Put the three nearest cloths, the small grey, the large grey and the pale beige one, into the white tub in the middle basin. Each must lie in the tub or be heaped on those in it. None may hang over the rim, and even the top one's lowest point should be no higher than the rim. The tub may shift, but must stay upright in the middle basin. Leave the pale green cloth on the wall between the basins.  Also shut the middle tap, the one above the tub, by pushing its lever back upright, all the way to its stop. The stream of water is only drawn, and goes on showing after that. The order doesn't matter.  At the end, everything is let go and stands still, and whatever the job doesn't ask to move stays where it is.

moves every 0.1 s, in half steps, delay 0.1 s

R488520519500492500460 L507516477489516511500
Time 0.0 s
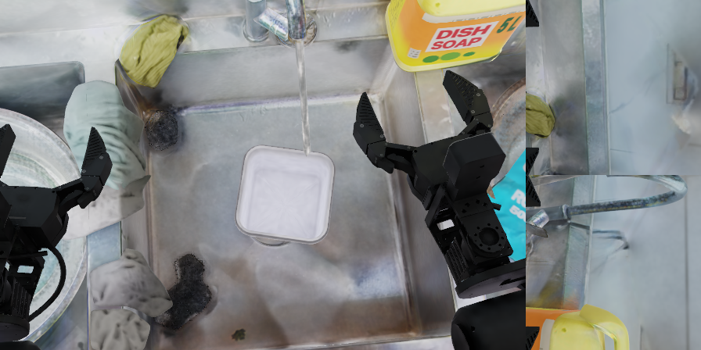C574 R543685340474525593596500527108e571716217 L431694329505530595600498495108e431719201

R476538535500482500460 L512534453479532522500
R463570554496472498460 L503538440474540529494
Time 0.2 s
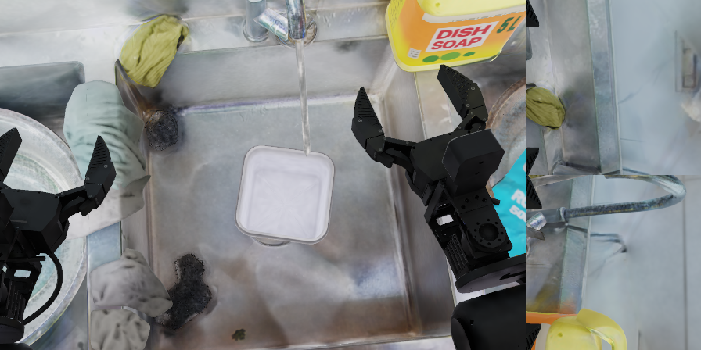C574 R541688344468524592594501533090e574715217 L433697325514538592598504483108e423717200

R456584567496466496460e578478535 L506546434470544531494
R453592575495464495460e576474555 L504544434470542533492
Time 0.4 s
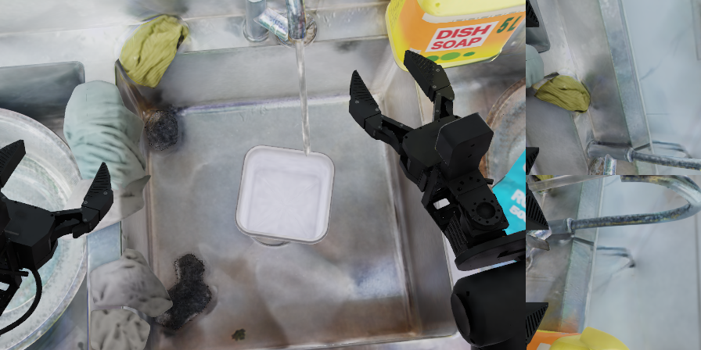C574 R536695350457525587590500544063e580713220 L435702318524549584593511466105e410712199

R455592577495464495460 L506548432470544531494
R451586577496464498460 L508548432470544531494e376396490
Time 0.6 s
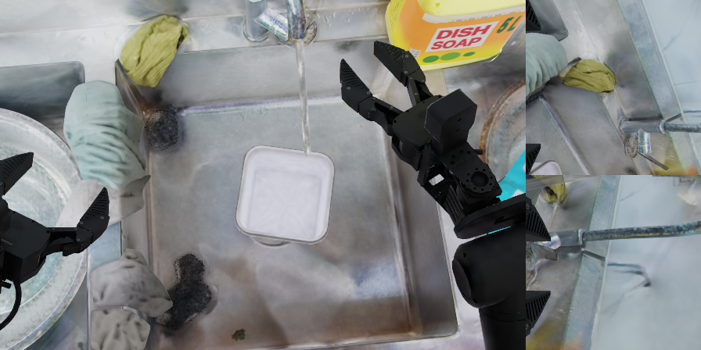C574 R532702356449527582585500553044e585711225 L436705312530558576587516454102e400706198

R451582577498466498463 L506550432470544531500e385386501
R452556563498472498475 L503546436472544533494
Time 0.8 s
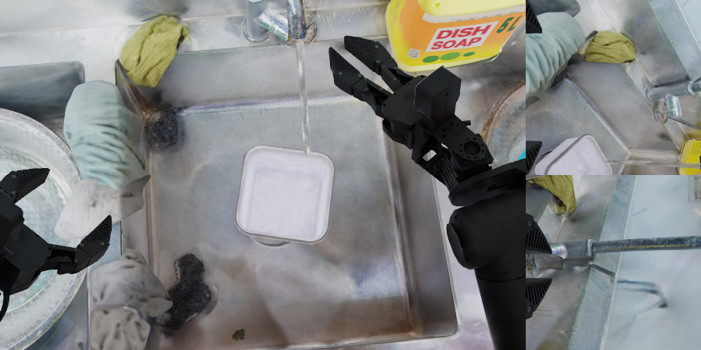C574 R525713365436528572575500566011e587709235 L438711304535571561574519435098e385693198

R452532551498476498489 L508550432470544531495
R459506538500488498500 L512552431468546531493
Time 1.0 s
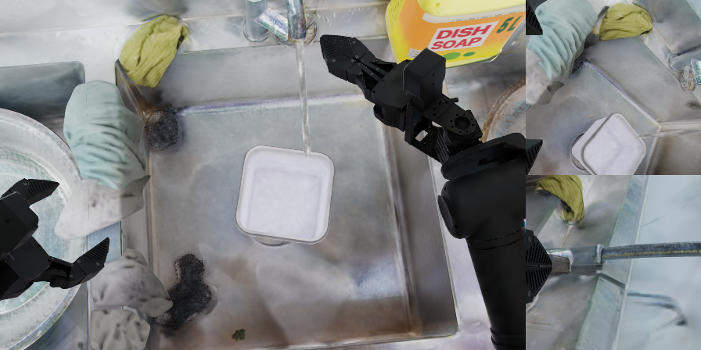C574 R520716369430529566569501573000e587707242 L439716297535581548560519422096e377681201

R470500529 L510552431468546531495
R472498519 L507554438470546531494
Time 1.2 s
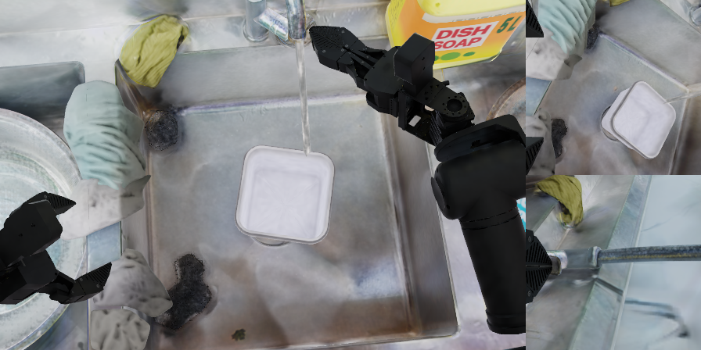C574 R518716372430529565568500573000e585706246 L440721290533589532544515412092e372670206

R474500515 L505558444470546531500e491450579
R480498512 L502562450470546531494e511504580
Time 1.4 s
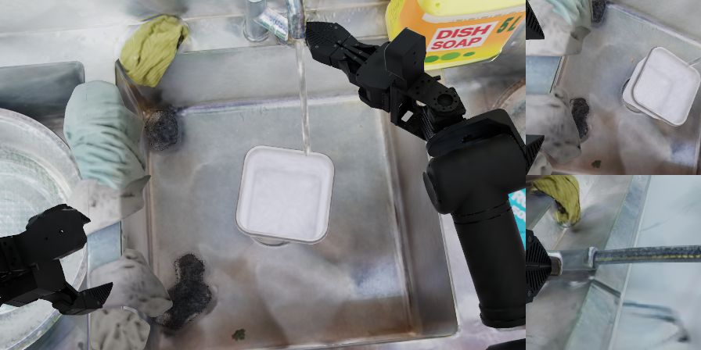C574 R516717374430529565568500573000e584706247 L441725286530593523534512407090e370664211

R485498508 L504568450468548533495e522530585
R489500507 L506552462475536523500e519526563
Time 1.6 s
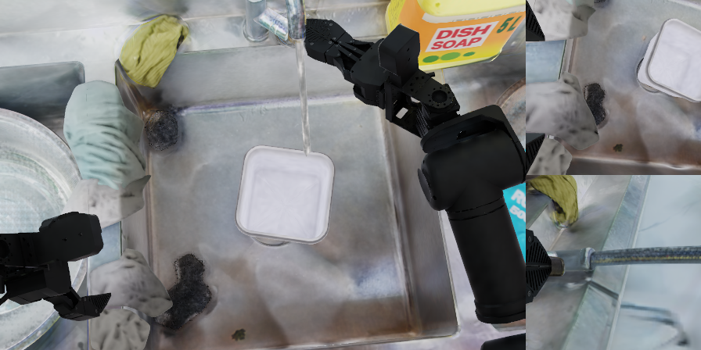C574 R514716375430529565568500573000e583706248 L440731282523597510519505402087e371665218

R491500507 L505530476486522514500e511512540
R491500505 L503510492496506504500
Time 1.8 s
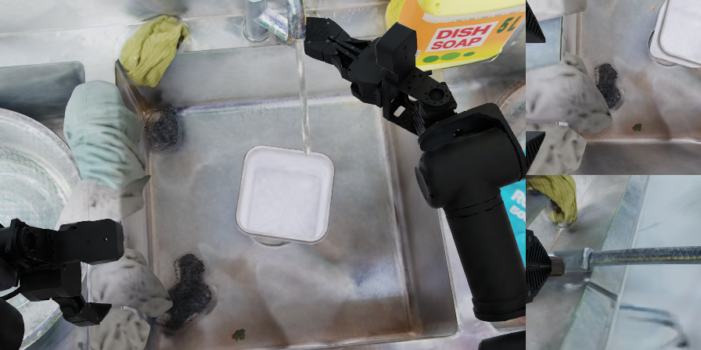C574 R513716375430529565568500573000e582706249 L441735278517598501509500400085e372667222

R491500505
R502500496
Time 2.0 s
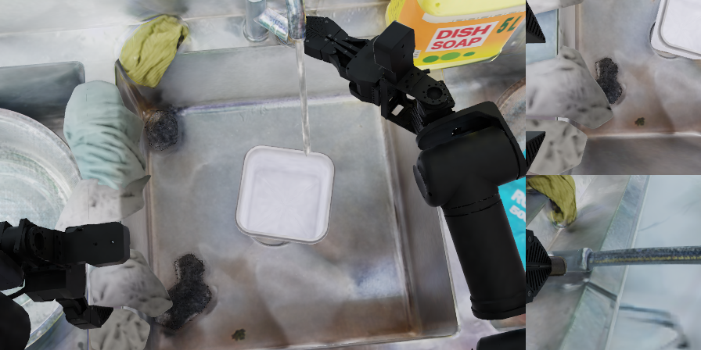C574 R513716376430529565568500573000e582706249 L441735278517598501509499400085e372667223

R511500491
R509500491
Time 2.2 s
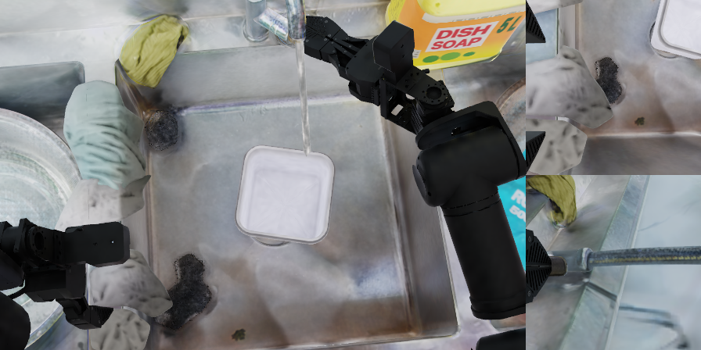C574 R513716375430529565568500573000e582706249 L441735278517598501509499400085e372667223

R508502497
hold
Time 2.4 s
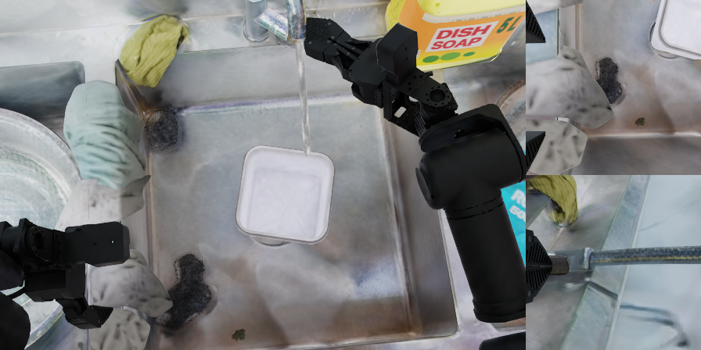C574 R514716375430529565568500573000e582706248 L441735279517598501509500400085e372667223

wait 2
L496518500500500500491
L494536499500500500491
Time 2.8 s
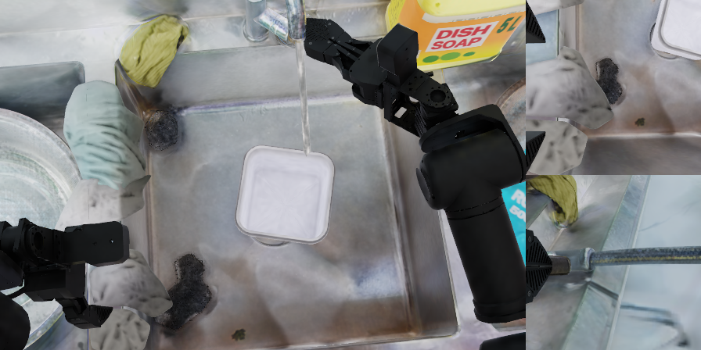C574 R514716375430529565568500573000e583706248 L441735279517598502509500400085e372667223

L495548493498500500484
L497550492498500500488
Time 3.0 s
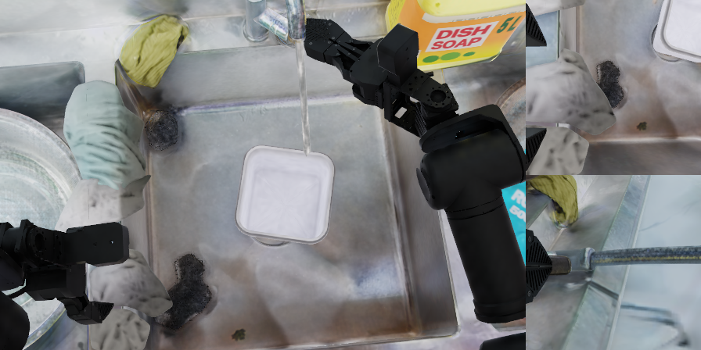C574 R514717375430529565568500573000e583706248 L440739280517598503509501400076e372668222

L499532490496500500460
L501514492496500500460
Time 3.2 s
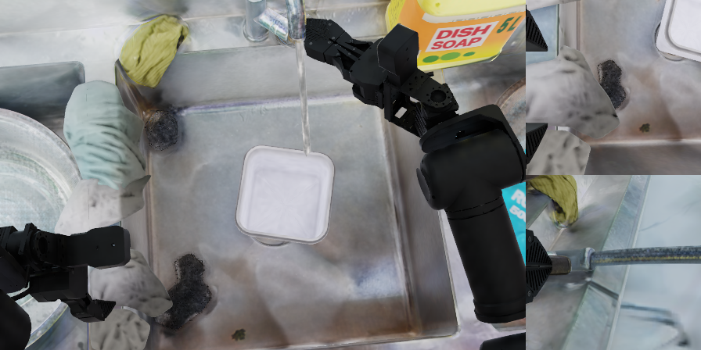C574 R514717375430529565568500573000e583706248 L440743279517598502509501400064e373668221

L504504496498500500460
L502504496500500500460
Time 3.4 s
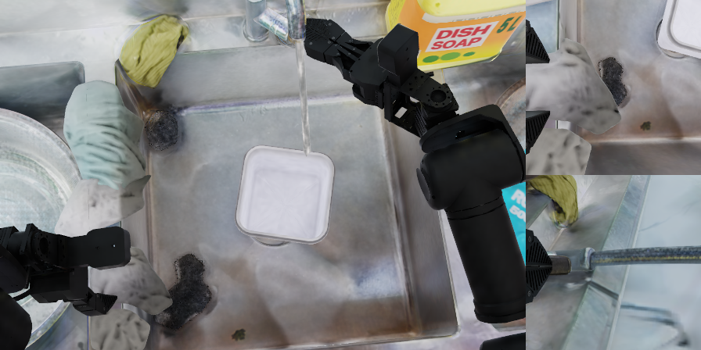C574 R514717375430529565568500573000e583706248 L440743279517598502509500400047e373669221

L502504496500500500460
L502504496500500500460
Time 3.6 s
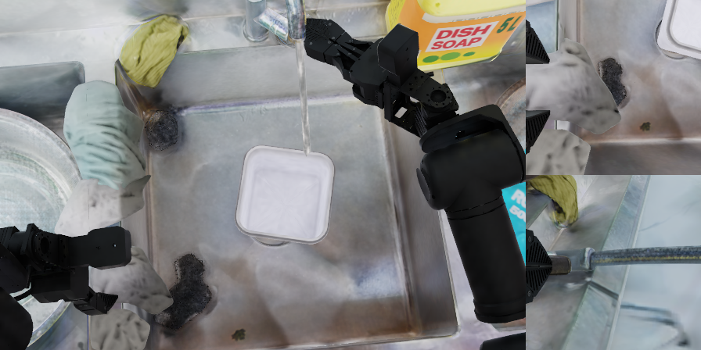C574 R514717375430529565568500573000e583706248 L440743279517598502509501400047e373669221

L500502496
L500502496
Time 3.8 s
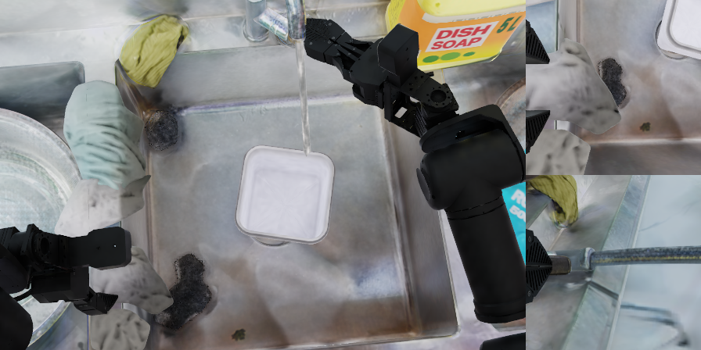C574 R514717375430529565568500573000e583706248 L440743279517598503509501400047e373669221

L500502496
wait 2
R522498484 L502474498
R544498471 L502446498
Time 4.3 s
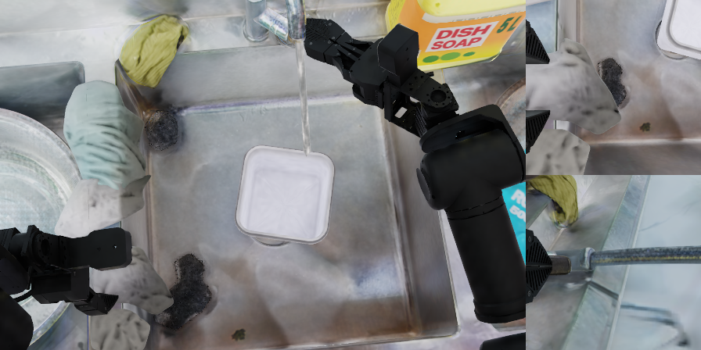C574 R515716374430529565568500573000e583706247 L440743278517598502510500400047e373669221

R574500454500504498500 L531432528502496500490
R587500442500506500500 L558436553504492498490
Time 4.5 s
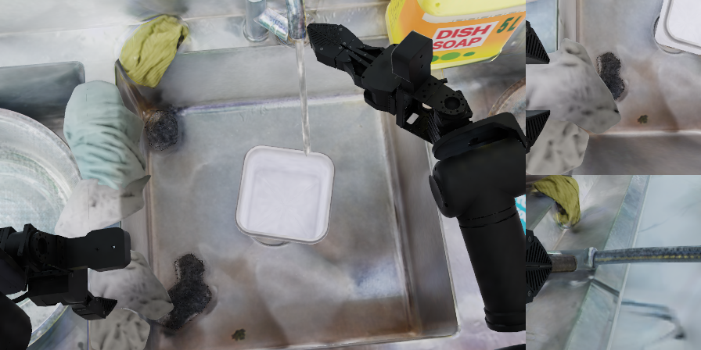C574 R522715369430528566568500573000e588706242 L441736279516599501512499401047e374670226

R599496431498514500500 L597476566505492495490
R605490428498520498500 L600514576504488498490
